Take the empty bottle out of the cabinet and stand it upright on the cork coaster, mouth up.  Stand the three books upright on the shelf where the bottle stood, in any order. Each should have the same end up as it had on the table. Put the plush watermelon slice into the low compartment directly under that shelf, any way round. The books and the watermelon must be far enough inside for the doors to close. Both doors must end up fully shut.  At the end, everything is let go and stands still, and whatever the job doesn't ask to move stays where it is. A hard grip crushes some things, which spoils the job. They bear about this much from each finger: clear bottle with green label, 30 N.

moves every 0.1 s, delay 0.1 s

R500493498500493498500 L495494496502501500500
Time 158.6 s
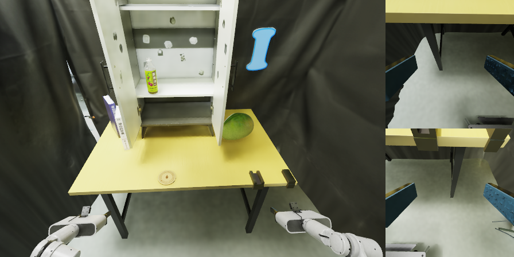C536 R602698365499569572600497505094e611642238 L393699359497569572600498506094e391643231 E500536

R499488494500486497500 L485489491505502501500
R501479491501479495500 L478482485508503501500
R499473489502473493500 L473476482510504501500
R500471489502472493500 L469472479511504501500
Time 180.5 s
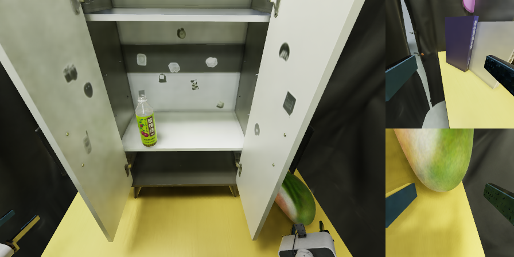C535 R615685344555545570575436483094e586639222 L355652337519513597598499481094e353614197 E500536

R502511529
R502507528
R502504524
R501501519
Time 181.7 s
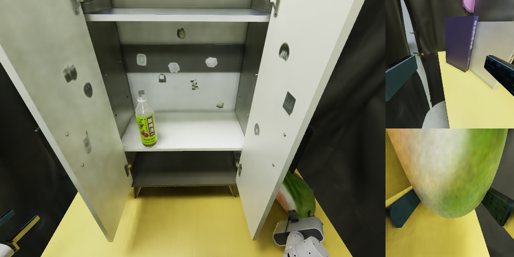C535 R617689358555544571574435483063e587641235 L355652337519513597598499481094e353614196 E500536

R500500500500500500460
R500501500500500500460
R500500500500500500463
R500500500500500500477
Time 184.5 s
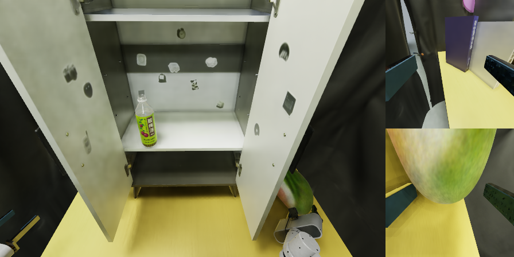C535 R621689364560538570567427483094e587641242 L355652337519513597598499481094e353614196 E500536

R501500515
R501500509
hold
hold
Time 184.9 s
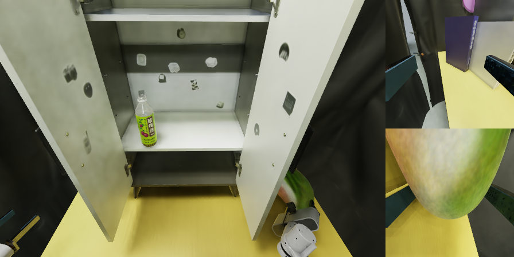C535 R622689368560538571567427483094e586641246 L355652337519513597598499481094e353614196 E500536

hold
R500500500500500500478
R500500500500500500478
R500500500500500500487
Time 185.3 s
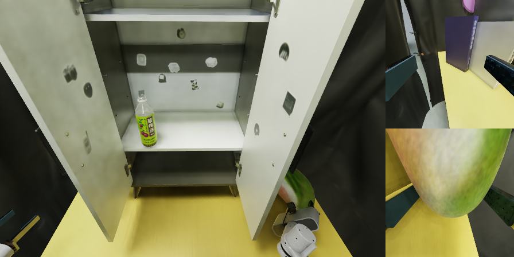C535 R622689368560538571567427483077e586641246 L355652337519513597598499481094e353614196 E500536

hold
hold
hold
hold
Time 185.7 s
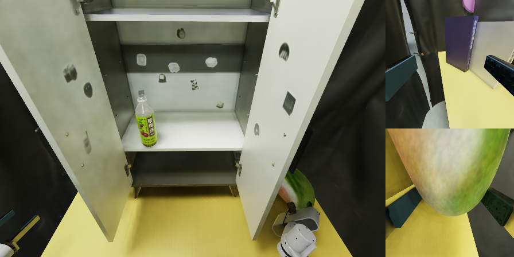C535 R622689368560538571567427483074e586641246 L355652337519513597598499481094e353614196 E500536

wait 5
R500500500500500500521
R500500500500500500521
R500500500500500500512
hold
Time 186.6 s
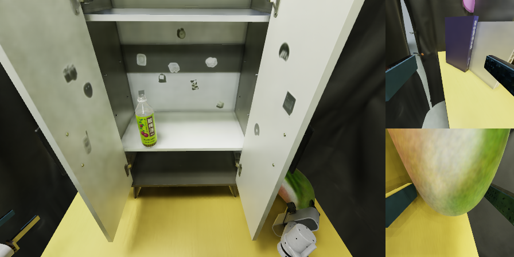C535 R622689368560538571567427483094e587641246 L355652337519513597598499481094e353614196 E500536

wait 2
R501501504500499503500
R502502508500498506500
R502502508500498506500
R502502508499499506500
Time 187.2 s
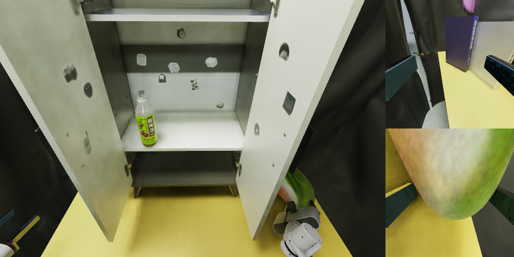C535 R622690370556543571571432485094e589641246 L355652337519513597598499481094e353614197 E500536

R502502507500499503500
R502501507
R501501503
hold
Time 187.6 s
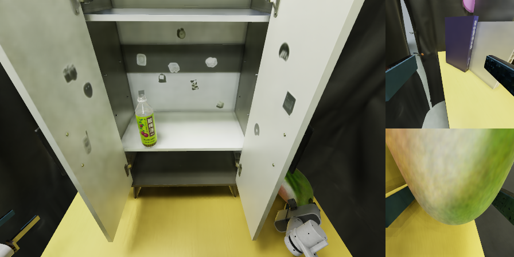C535 R622690372554544572573434486094e590641248 L355652337519513597598499481094e353614196 E500536

hold
hold
R500500500500500501474
R500500500500500501474
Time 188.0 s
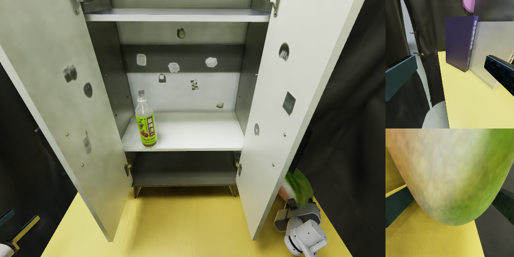C535 R622690372554544572574434486086e590641248 L355652337519513597598499481094e353614196 E500536

R500500500500500500483
R500500500500500500493
hold
hold
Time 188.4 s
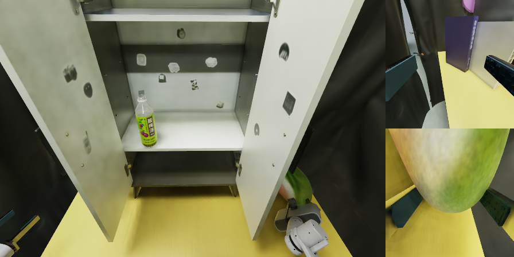C535 R623690372554544572574434485071e591641248 L355652337519513597598499481094e353614196 E500536

hold
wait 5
R499496488499501500524
R497492475500502501524
R498484474500505502460
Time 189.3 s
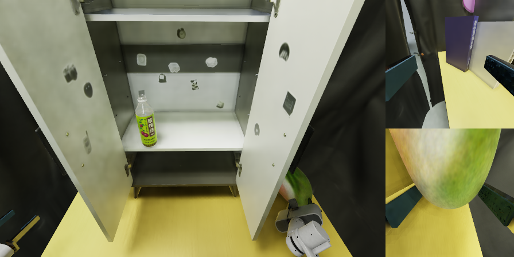C535 R623688368554544571574434484093e590641245 L355652337519513597598499481094e353614197 E500536

R501475478500508503460
R507464494501510506460
R513456509501510507460
R514456524502507507460
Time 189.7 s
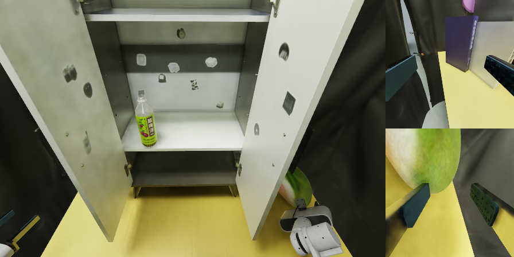C535 R626674364560548564575439475043e587641246 L355652337519513597598499481094e353614197 E500536

R513463532501504507465
R509473546500500508478
R505481557500497509491
R502488561499495509500
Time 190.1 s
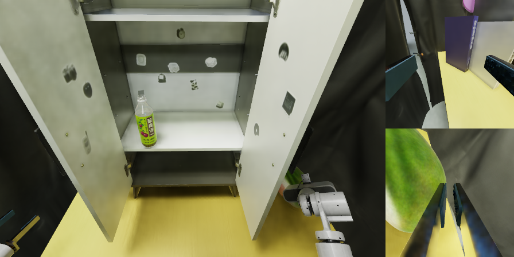C535 R628663380555554563581448474008e588637263 L355652337519513597598499481094e353614196 E500536

R500494562498493509500
R499499563498492508500
R499501563498493508500
R498504557498493507500
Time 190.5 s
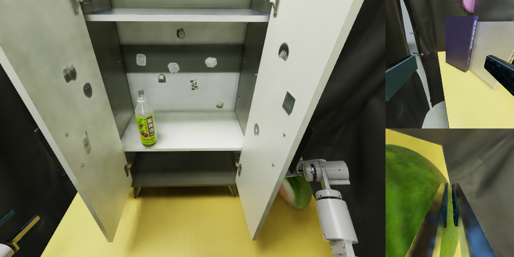C535 R627662406541563566589458485005e595627286 L355652337519513597598499481094e353614196 E500536

R497507553498493507500
R497513543500494506500
R497516537501495506500
R493523525501494505500
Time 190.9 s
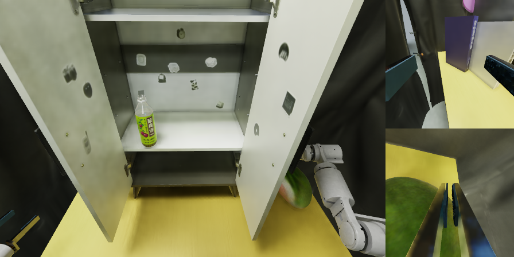C535 R625668426528568568594467495005e600613302 L355652337519513597598499481094e353614196 E500536

R490523517502494505500
R476523503498492505500
R464517496495489505500
R451510486492485504500
